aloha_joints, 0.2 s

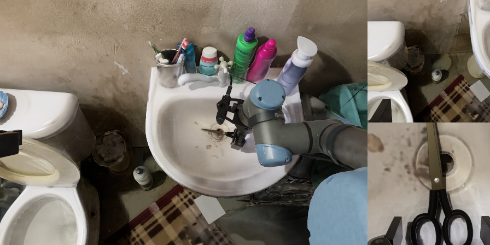R joints 97 -48 106 -152 -85 -67, 585 -75 -103, 6 9 -99, 96 -28 3, 71. L joints 71 -126 113 -103 -82 -16, 373 358 410, 45 -1 -89, -3 -100 -1, 88. Camera 242 67 784, 39 4 -92, 4 -100 -2
[1.243, -2.196, 1.970, -1.795, -1.424, -0.275, 1.00, 1.695, -0.835, 1.855, -2.661, -1.480, -1.169, 0.81]

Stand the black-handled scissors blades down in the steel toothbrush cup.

[1.243, -2.196, 1.970, -1.795, -1.424, -0.275, 1.00, 1.684, -0.840, 1.862, -2.664, -1.464, -1.173, 0.80]
